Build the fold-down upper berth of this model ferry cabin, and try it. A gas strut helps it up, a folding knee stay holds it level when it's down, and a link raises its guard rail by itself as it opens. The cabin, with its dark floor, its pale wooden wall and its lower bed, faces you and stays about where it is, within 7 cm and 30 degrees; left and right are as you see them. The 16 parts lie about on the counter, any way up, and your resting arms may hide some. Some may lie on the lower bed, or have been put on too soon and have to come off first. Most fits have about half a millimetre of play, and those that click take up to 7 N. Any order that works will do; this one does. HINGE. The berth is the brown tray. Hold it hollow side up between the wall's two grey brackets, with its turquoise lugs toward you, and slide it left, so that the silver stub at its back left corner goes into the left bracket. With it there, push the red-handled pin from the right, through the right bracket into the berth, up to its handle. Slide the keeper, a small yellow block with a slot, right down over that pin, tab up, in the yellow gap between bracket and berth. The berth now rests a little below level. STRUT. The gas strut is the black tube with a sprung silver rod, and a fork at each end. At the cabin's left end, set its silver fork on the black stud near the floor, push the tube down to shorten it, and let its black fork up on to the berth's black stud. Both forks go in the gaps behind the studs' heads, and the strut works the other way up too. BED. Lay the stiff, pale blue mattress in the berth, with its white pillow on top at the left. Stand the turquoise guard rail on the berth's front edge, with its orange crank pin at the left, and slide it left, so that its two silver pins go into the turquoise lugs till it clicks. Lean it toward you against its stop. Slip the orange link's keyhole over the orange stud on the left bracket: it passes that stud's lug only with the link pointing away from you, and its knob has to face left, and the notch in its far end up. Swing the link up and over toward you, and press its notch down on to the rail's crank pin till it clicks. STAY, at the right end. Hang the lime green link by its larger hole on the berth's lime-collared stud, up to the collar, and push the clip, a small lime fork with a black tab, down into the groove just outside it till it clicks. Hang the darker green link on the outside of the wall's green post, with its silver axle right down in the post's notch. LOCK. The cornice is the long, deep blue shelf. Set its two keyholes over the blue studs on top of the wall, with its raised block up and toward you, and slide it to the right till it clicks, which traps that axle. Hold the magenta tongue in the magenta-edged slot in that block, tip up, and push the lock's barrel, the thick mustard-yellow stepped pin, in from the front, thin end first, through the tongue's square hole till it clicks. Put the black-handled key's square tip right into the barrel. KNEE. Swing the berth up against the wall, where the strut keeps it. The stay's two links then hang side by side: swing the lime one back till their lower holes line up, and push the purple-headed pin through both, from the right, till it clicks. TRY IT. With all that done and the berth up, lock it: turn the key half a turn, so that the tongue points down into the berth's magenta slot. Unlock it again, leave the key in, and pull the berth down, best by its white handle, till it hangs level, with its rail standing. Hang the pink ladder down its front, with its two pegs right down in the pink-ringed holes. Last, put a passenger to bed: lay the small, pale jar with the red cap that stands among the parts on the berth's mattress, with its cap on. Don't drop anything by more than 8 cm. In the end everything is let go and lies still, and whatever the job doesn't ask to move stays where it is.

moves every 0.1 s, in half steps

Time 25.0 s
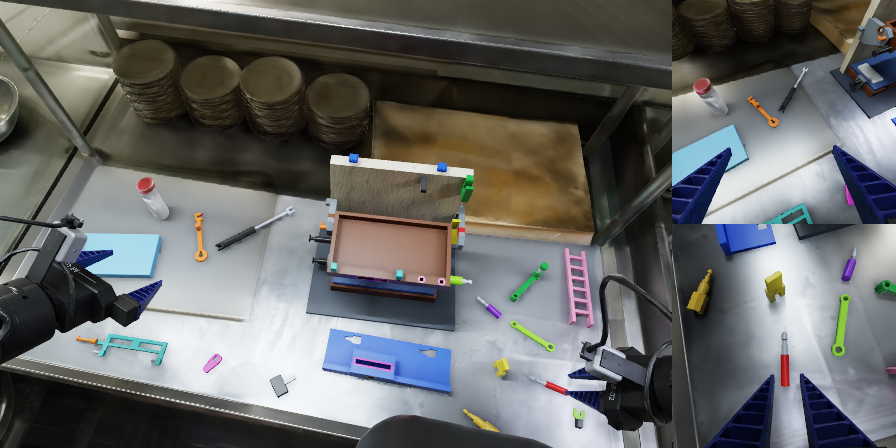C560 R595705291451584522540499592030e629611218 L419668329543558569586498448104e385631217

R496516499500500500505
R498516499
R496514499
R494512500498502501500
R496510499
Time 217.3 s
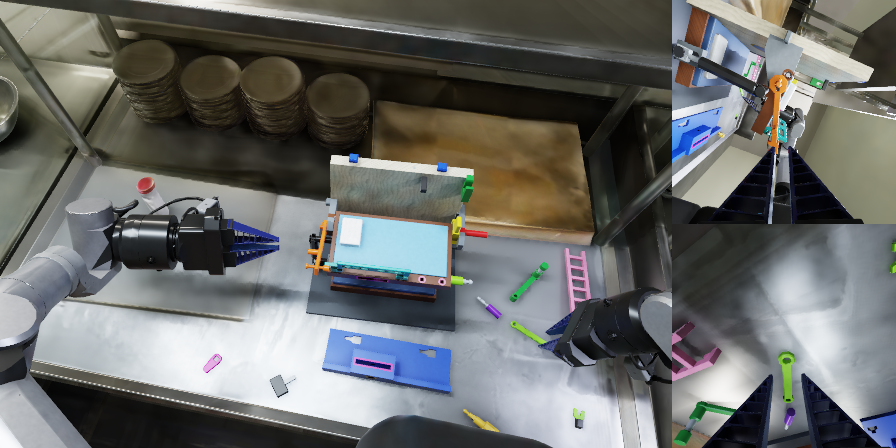C560 R593711312483598512440499420031e625631238 L475669339599509507506408540015e404629283

R501508498
R499508498
R500506500
R500506500
R502506499
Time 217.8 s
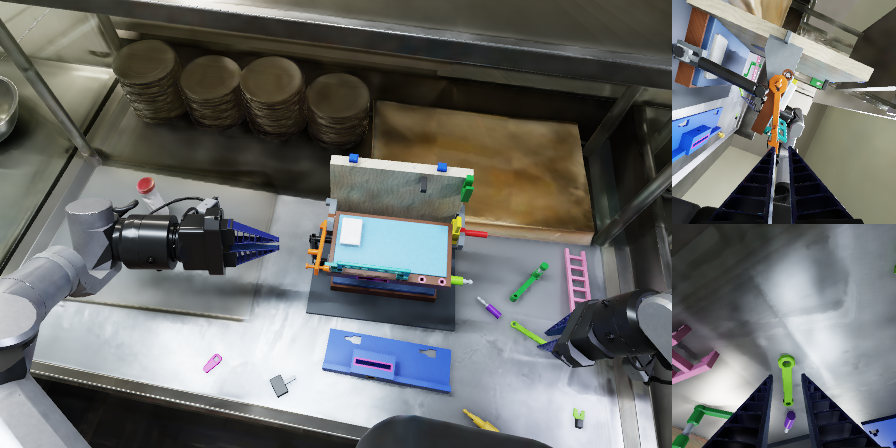C560 R593713312483598512440499420031e625632238 L475669339599509507506408540015e404629283

R502508499e501492502
R502508499e501492502
R502504499
R502504499
R502502499499500498469
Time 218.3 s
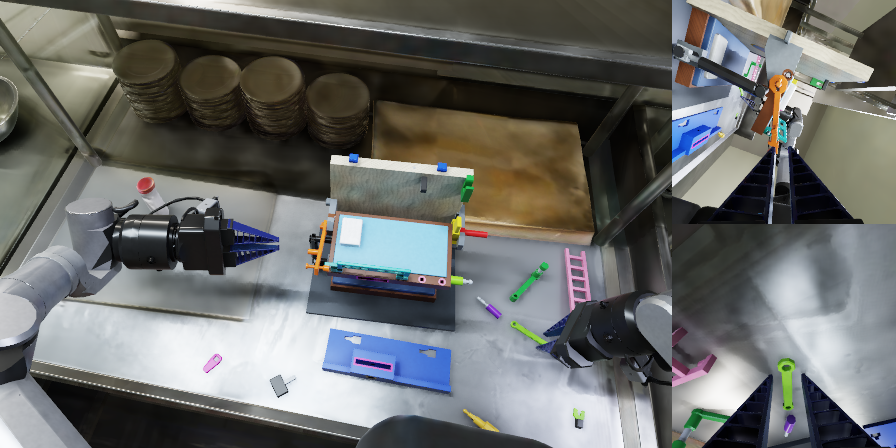C560 R593714312483598512440499420025e625631238 L475669339599509507506408540015e404629283

R502502499499500498469
R499502498500500500483
R499502498500500500492
R499502498500500500492
R499502498500500500492
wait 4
R503496497496506501492e500498500
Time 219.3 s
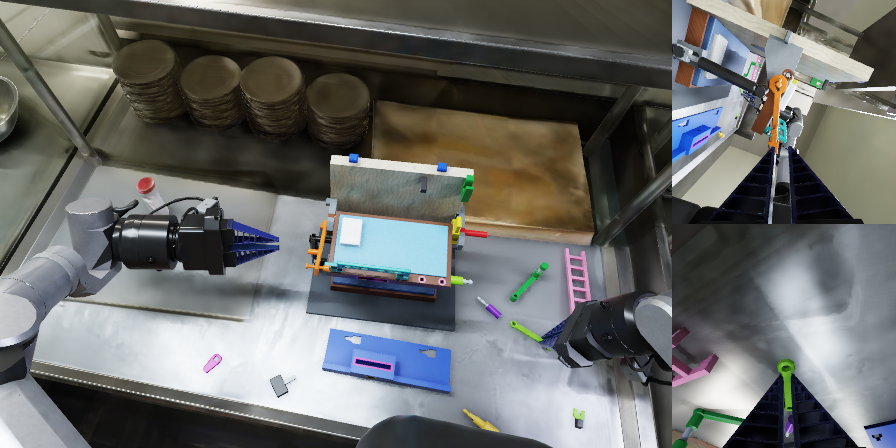C560 R593714311483598512439499421009e625630238 L475669339599509507506408540015e404629283

R512482491489520505492e502490499
R523460486482540511492e503480495
R531438485477556514492e506470492
R529422484474562517492e506464490
R523412484474564519492e505464488
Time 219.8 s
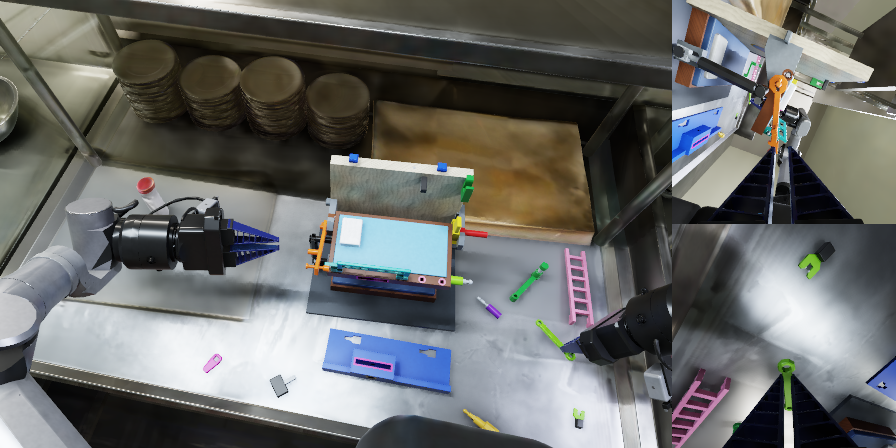C560 R598702305473596500413475457009e626625237 L475669339599509507506408540015e404629283

R516408483474562519492e505466486
R510414485478552518492e503470489
R506430492483538515492e502476491
R503454497490524509492e501484496
R503478503499510504492e501492498
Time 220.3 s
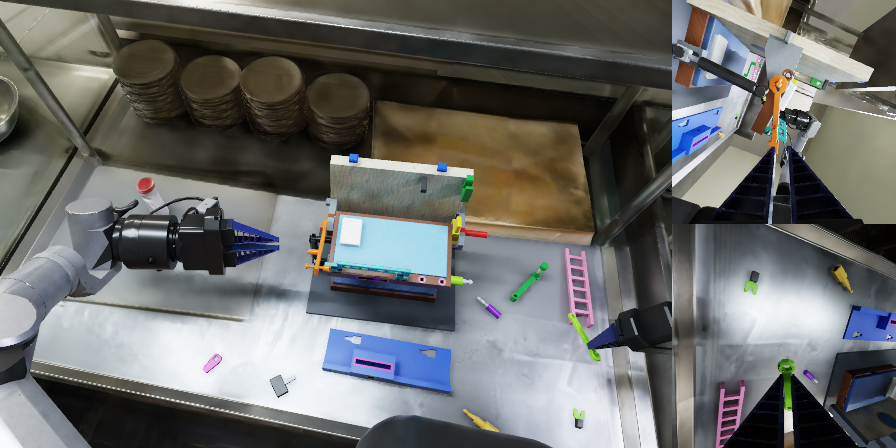C560 R599686301460592496409460495009e626619235 L475669339599509507506408540015e404629283

R503492503
R501494504
R499494504
R499494504
R499494504
R501496504
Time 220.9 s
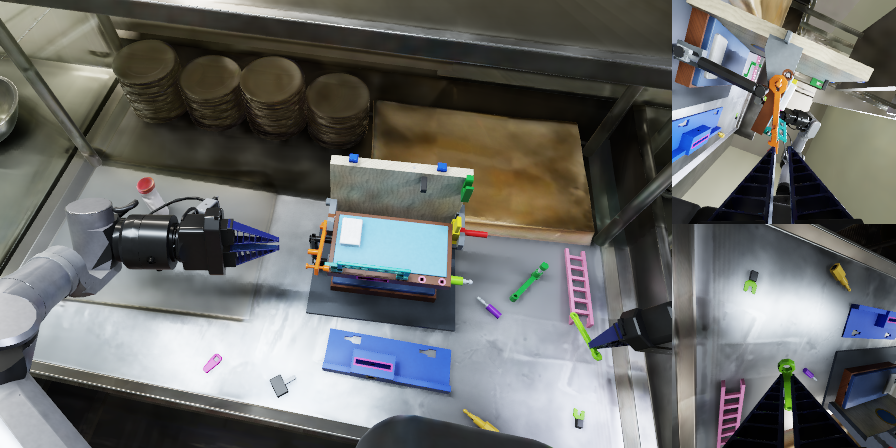C560 R599685301460591497409459496009e626619234 L475669339599509507506408540015e404629283

hold
R497498503498502501492e499502504
R489500505495508505492e498506507
R475504509491516513492e496510509
R466506511486524518492e495514514
R457506516481532522492e494518518
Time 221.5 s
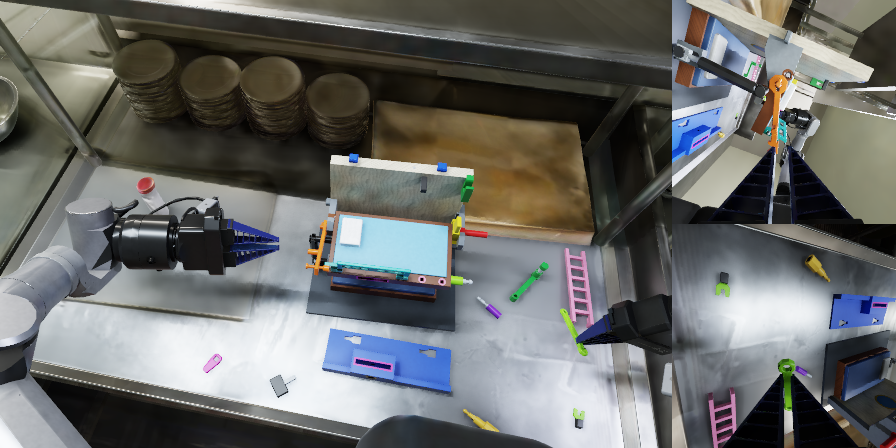C560 R593685303450586496414450512009e626621237 L475669339599509507506408540015e404629283

R449504520478538525492e493522520
R444504521472540528492e492526523
R440502524467542532492e489530528
R439500527461544533492e487530528
R439498529457546534492e485532529
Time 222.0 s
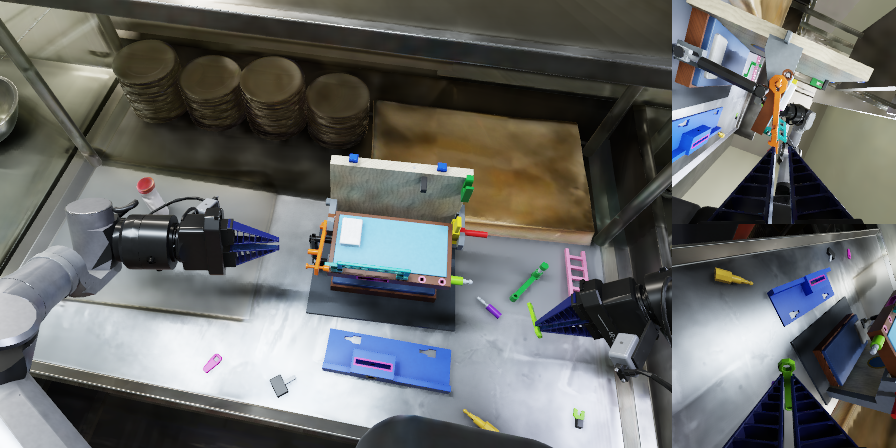C560 R577685310426567497444441558009e623628243 L475669339599509507506408540015e404629283

R440498531455544533492e484532527
R442494532453542533492e482532527
R447494533451540534492e480532526
R453494533451538532492e480530524
R458496530452534529492e481528522
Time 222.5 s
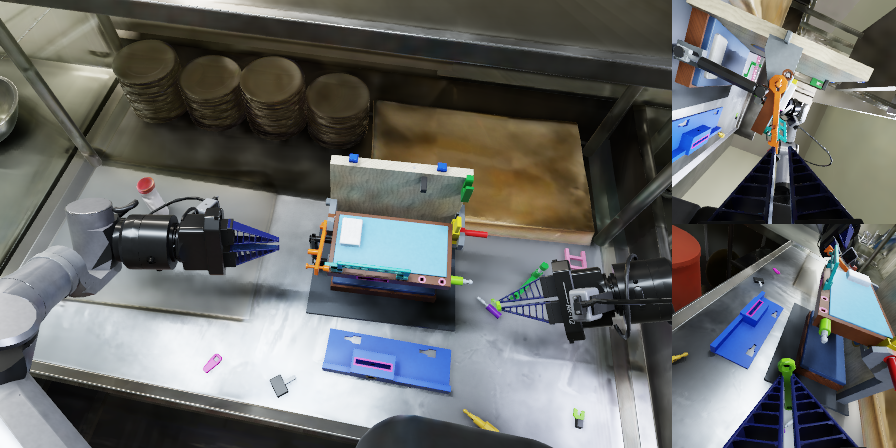C560 R562682318409542504489466593009e618636249 L475669339599509507506408540015e404629283

R462494529454530529492e480526520
R468496527459524525492e480524520
R475498523464520522492e482520517
R480496520470516518492e487516512
R487500514478510512492e490512509
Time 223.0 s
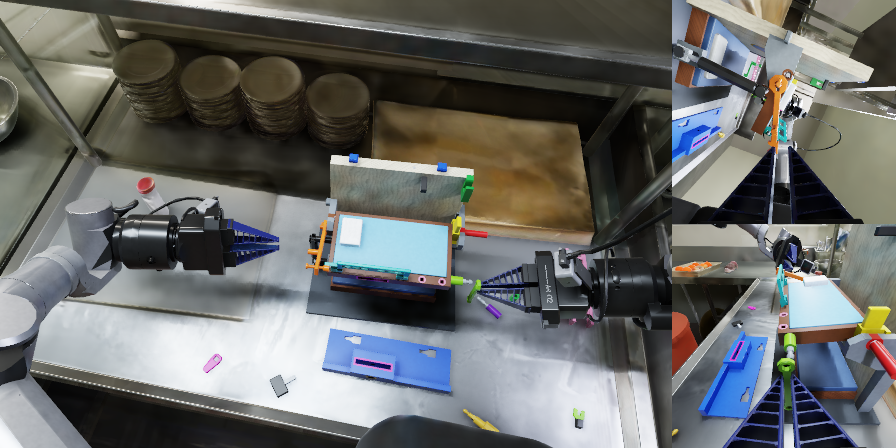C560 R555680324404525511511496599009e614640253 L475669339599509507506408540015e404629283

R492500508488506507492e493508506
R497502503495502503492e498504501
hold
hold
hold
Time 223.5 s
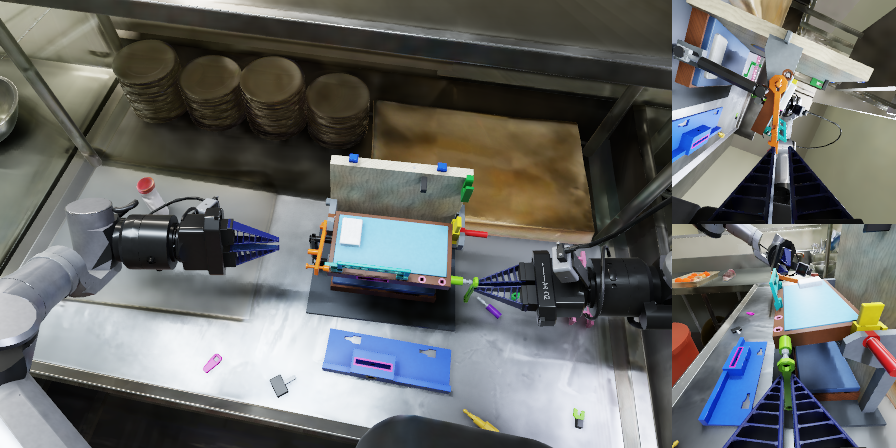C560 R554680325403523512513502599009e613642254 L475669339599509507506408540015e404629283

hold
R500502500501500502492
R500502500501500504492
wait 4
R498500501
R496500499
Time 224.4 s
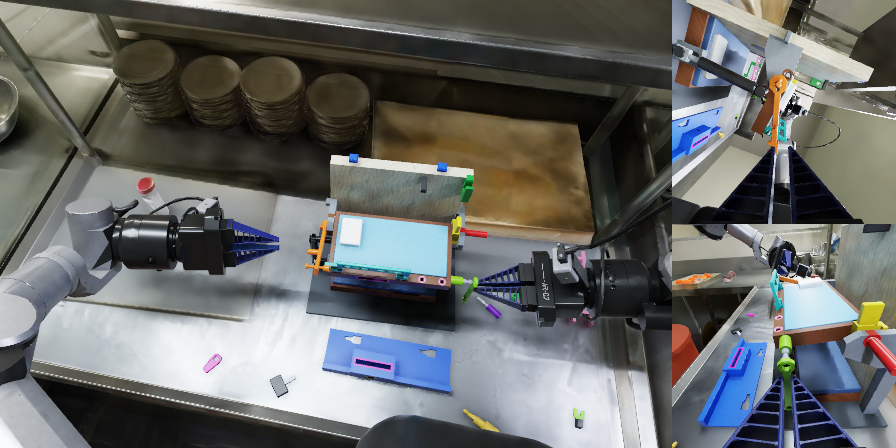C560 R554680325403521512513502599009e613642254 L475669339599509507506408540015e404629283

hold
R496500499
R496500501
R496500501
R494500500
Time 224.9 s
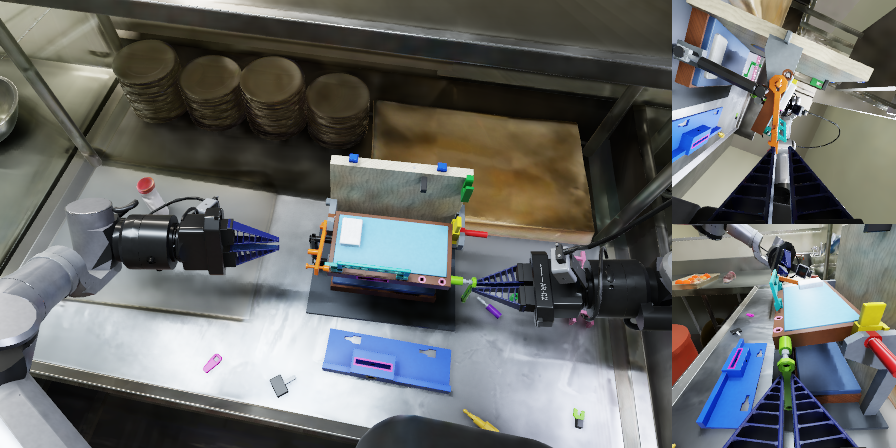C560 R553680325403521512513502599009e613642254 L475669339599509507506408540015e404629283

R492498500
R494500500
R496500501
R496500501e501488504
R496500501e501488504
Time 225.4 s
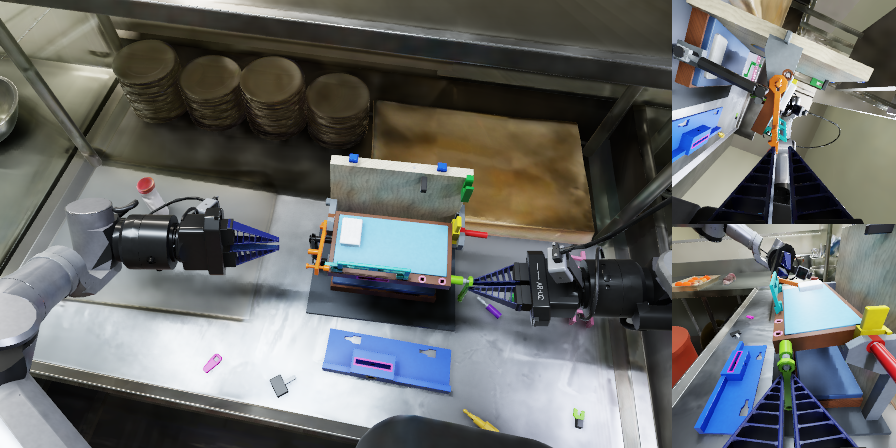C560 R552680325403521513513502599009e613642254 L475669339599509507506408540015e404629283

hold
hold
hold
hold
hold
R498500499
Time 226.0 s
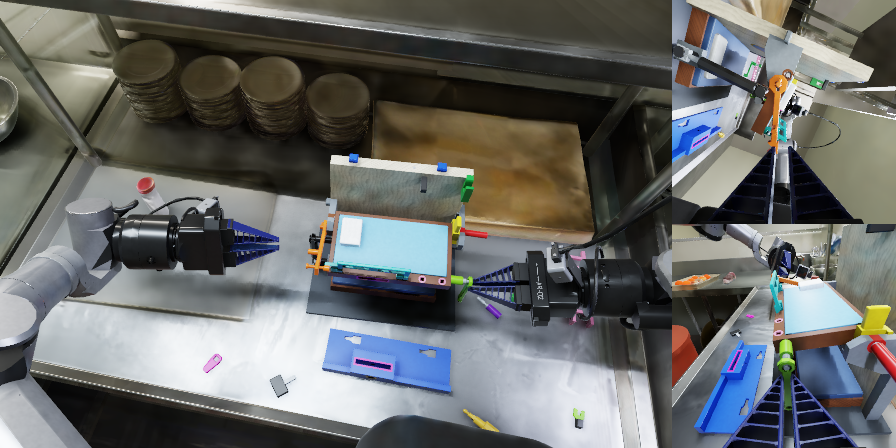C560 R552680325403521512513502599009e613641255 L475669339599509507506408540015e404629283

R496500499
R496500499
R496500501
R494500500
R494500500
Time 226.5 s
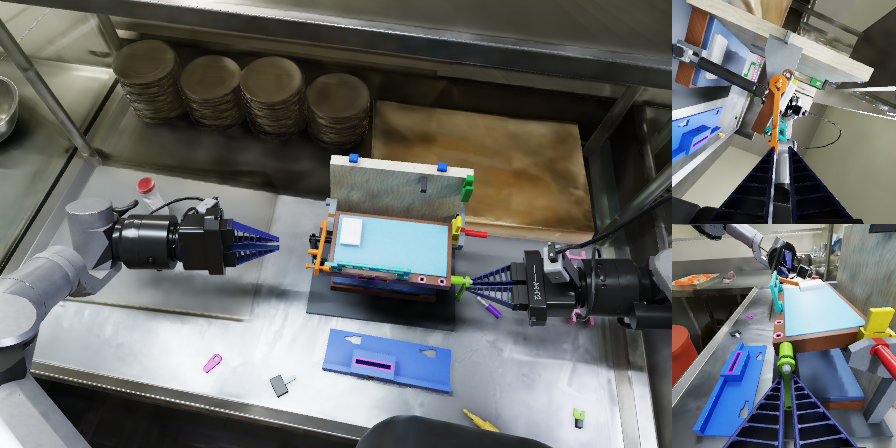C560 R551680325403521512513502599009e613641254 L475669339599509507506408540015e404629283

R496500499
R496500501
R496500501
R496500501
R494500500
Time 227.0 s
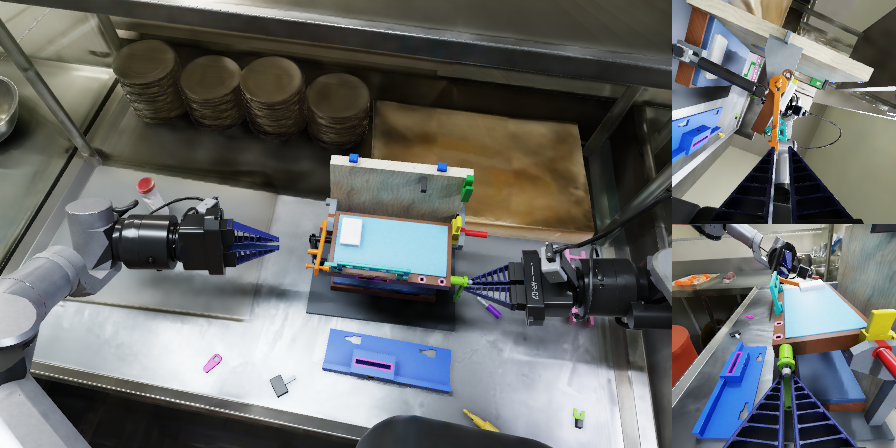C560 R550680325403521512513502599009e613641254 L475669339599509507506408540015e404629283

R494500500
hold
hold
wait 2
R500500500501500502514
R500500500501500502514
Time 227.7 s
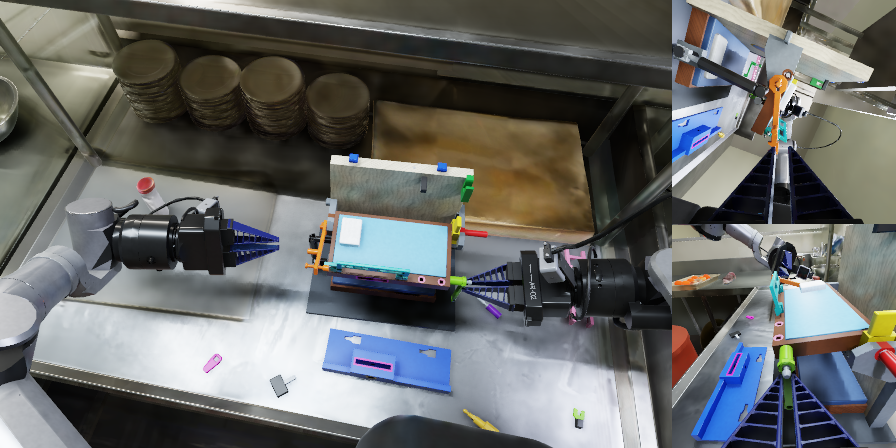C560 R549680325403521512513502599015e613641254 L475669339599509507506408540015e404629283

R500500500500500500511
hold
hold
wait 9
R516496500e497498503
R548486495e499494504
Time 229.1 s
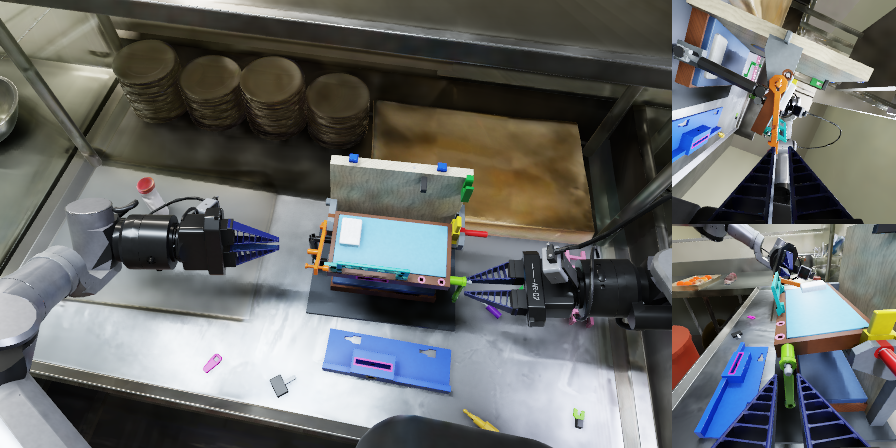C560 R552679324403521511512502599021e613641254 L475669339599509507506408540015e404629283

R559484497e501492504
R535492501e499496502
R506498500
hold
hold
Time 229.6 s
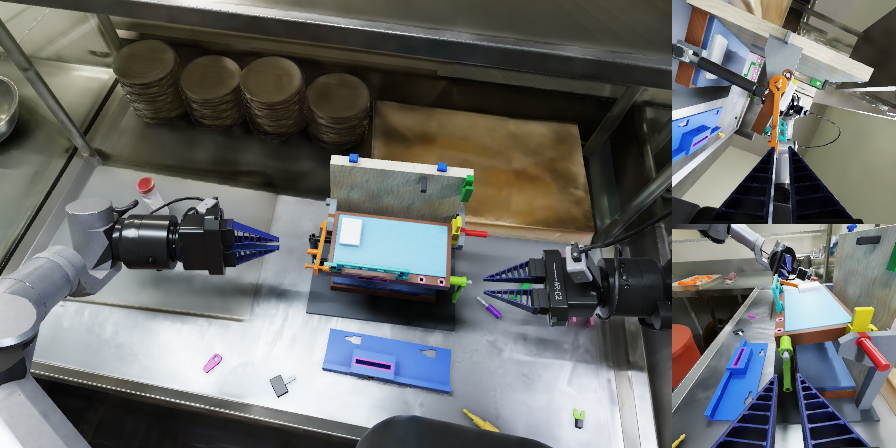C560 R558678324403521512513502599021e614640254 L475669339599509507506408540015e404629283

hold
R503502505500502500500e498502501
R515504517500510500500e504502493
R530506533502522499500e513502480
R547508545504532499500e524498467
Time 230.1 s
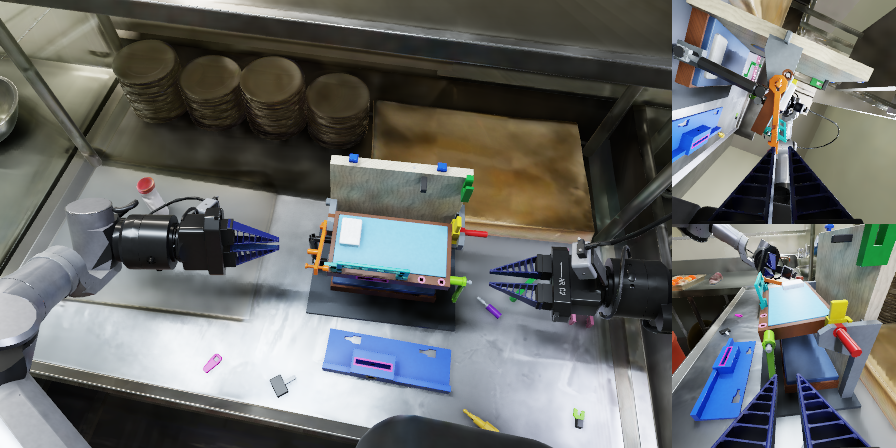C560 R562678330405521524524500597021e616640251 L475669339599509507506408540015e404629283

R561508552503540497500e528496459
R579512555503546495500e532494450
R593508554505550495500e532490448
R604508549504552493500e531486444
R614508540502552491500e527484445
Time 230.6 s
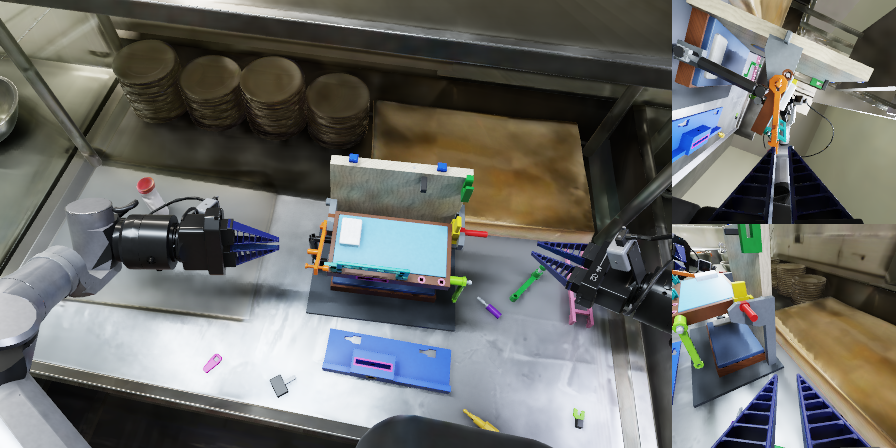C560 R587681344427524564564494576021e623637239 L475669339599509507506408540015e404629283

R618506531499550490500e523480448
R617504520499548490500e520476451
R610502508499544490500e517476454
R597504499497538490500e514478459
R579502495498530492500e508480469
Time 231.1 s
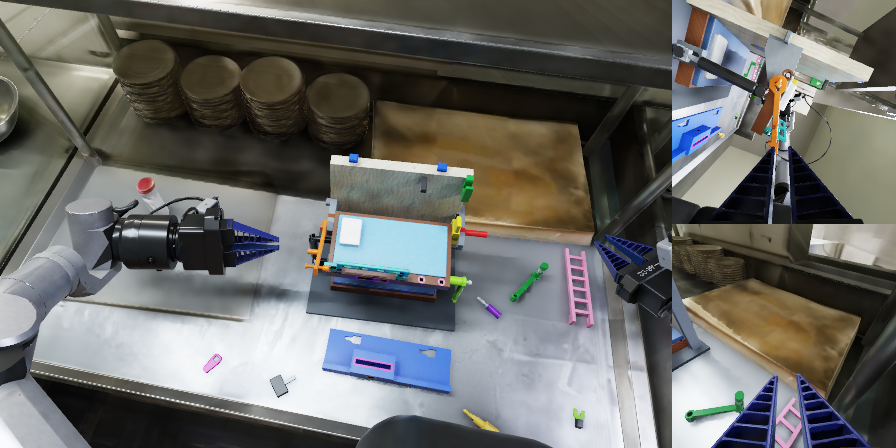C560 R616681348461530587589487545021e628632227 L475669339599509507506408540015e404629283

R559500495498522494500e506484478
R534502495499514496500e503490487
R510500497e500496494
hold
hold
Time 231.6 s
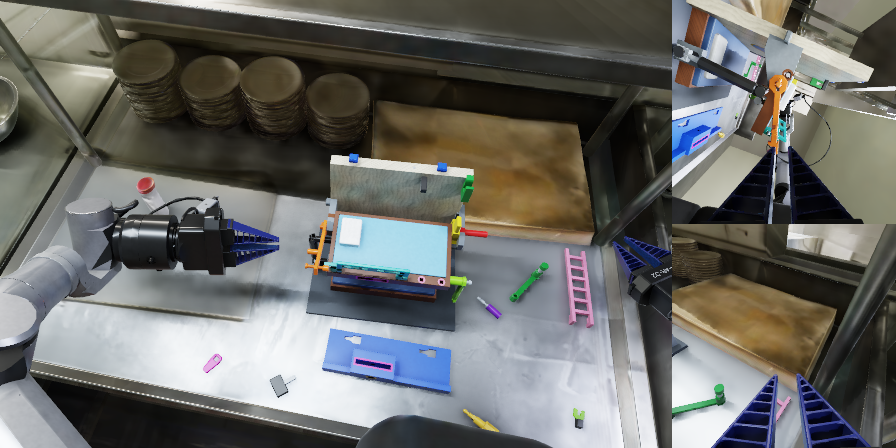C560 R622681348469532590592485537021e629630224 L475669339599509507506408540015e404629283

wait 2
R500498500e500498500
R501490504501504504500e501496498
R504480507502512508500e502492493
R505472509503518512500e503488489
R504470507502520514500e503486487
R503474503500524516500e502484485
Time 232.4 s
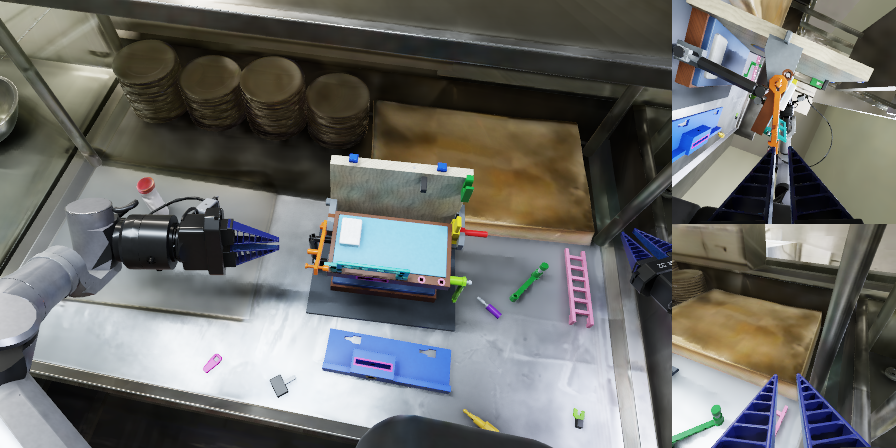C560 R624675350480528594597494522021e629627222 L475669339599509507506408540015e404629283

R503480495497528519500e504480482
R498494484489528520500e503478481
R492508471483528521500e501474481
R482524457477528521500e501476479
R471544439470526518500e501474481
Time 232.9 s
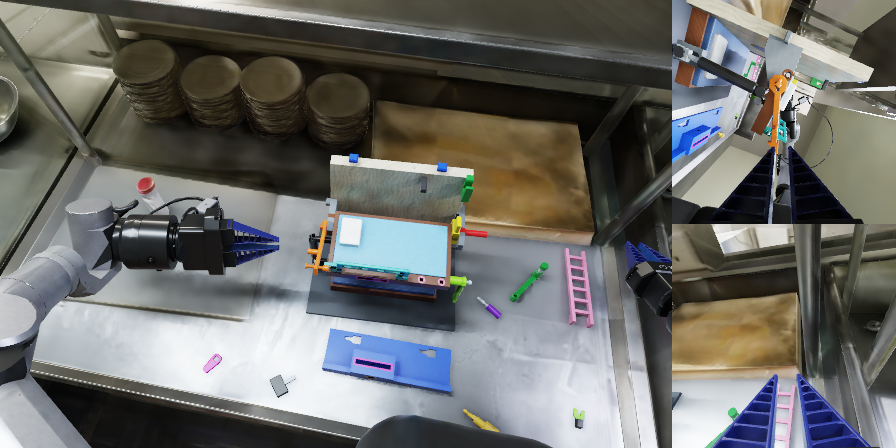C560 R624678342501540592599513493021e630621217 L475669339599509507506408540015e404629283

R460556422463524516500e500472484
R451568401456520514500e498472484
R442570385453514510500e498472486
R438568370450510507500e497472488
R440564359447506504500e495472491
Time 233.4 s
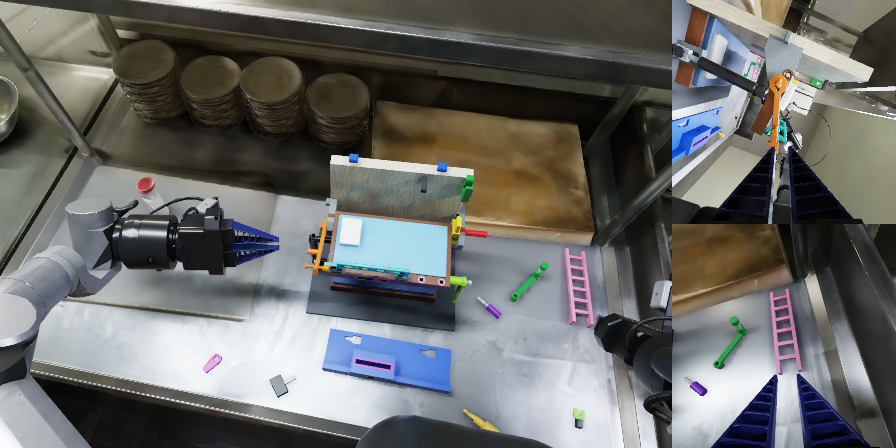C560 R611696313509575565594515470021e629613213 L475669339599509507506408540015e404629283

R443554356451502501500e496474493
R450542360454500500500e496478493
R457530371458498499500e497482495
R469518392466498497500e498484499
R477510421475498498500e498488499
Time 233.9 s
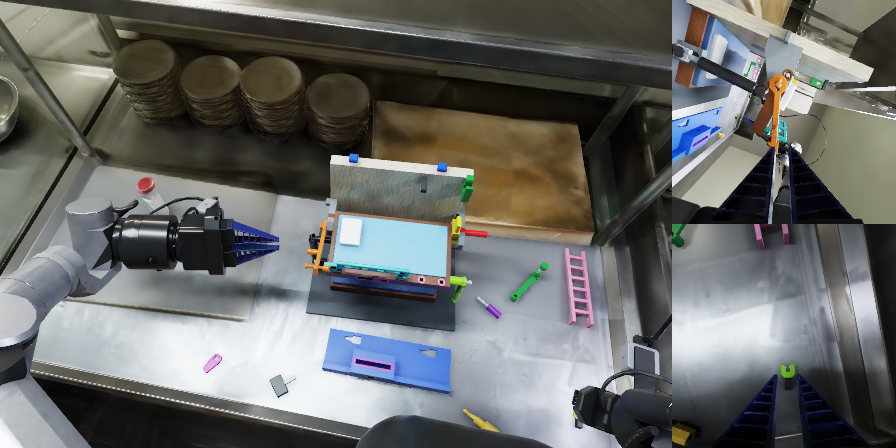C560 R601704280510594533594502467021e628608212 L475669339599509507506408540015e404629283

R486506454485498500500e498494501
R495502483e500498500
R499500496
hold
hold
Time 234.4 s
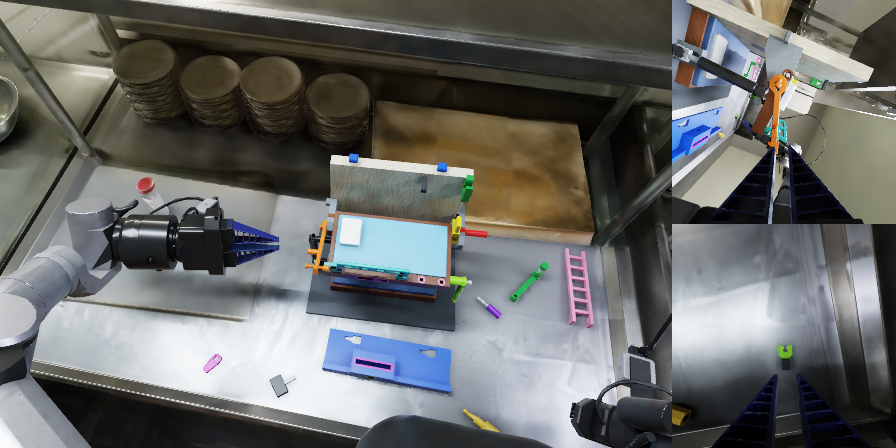C560 R600705276510595529594500467021e628608212 L475669339599509507506408540015e404629283

hold
R500508500500500500510
R501514502500500500510
R500516500498500501506
R501510502
R501508504
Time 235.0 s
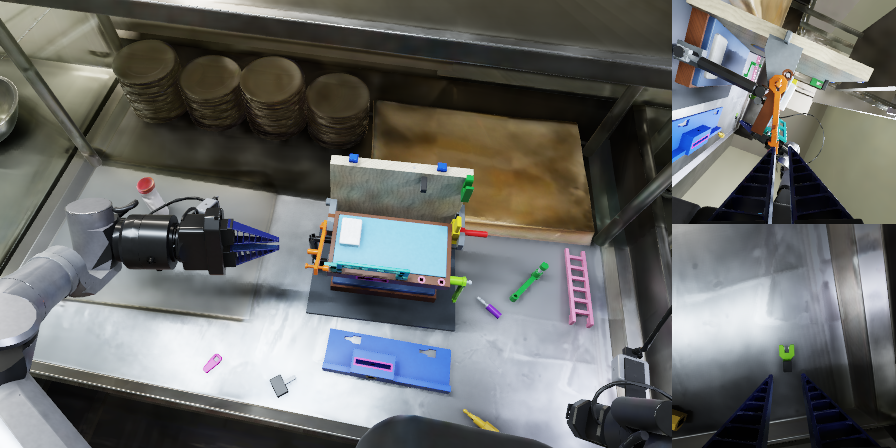C560 R600707276510595528595500468031e629612212 L475669339599509507506408540015e404629283

R503508503
R502510501
R501510502
R501510502
R502508501
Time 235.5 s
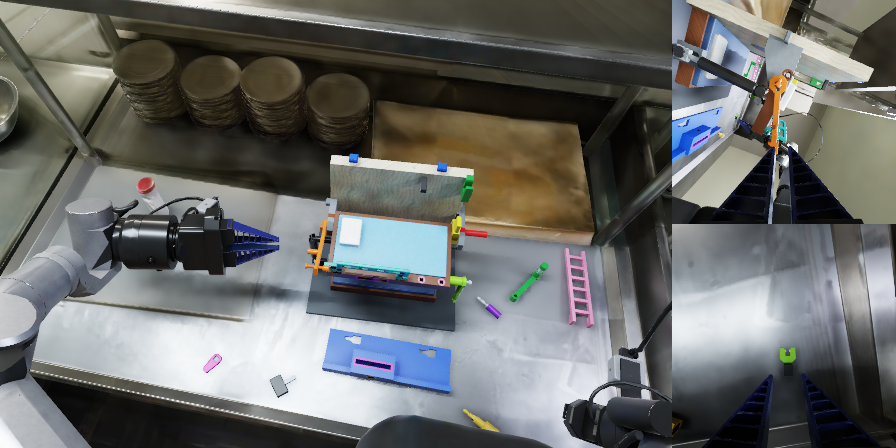C560 R599710276510595528595500468031e629615212 L475669339599509507506408540015e404629283

R502506501
R502506501
R502508501
R502508501
R502506499
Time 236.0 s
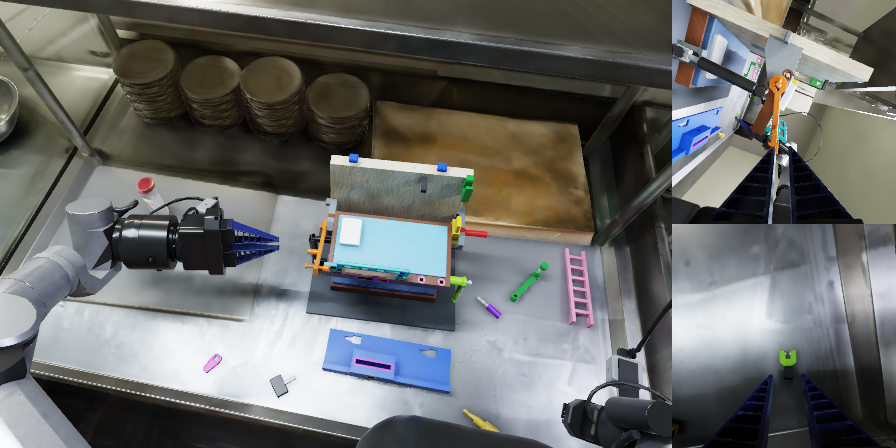C560 R600711277510595529595500468031e630617212 L475669339599509507506408540015e404629283

R502506501
R502506501
R502506499
R502504501
R502504499
